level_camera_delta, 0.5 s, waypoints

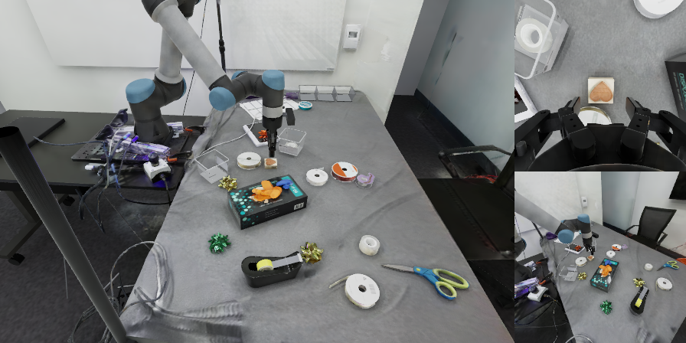R 53 598 905, 0 100 0, 2 0 -100, 66. Camera 683, 0 62 79, 100 0 0

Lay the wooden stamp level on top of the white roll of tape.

R500558503500501500500
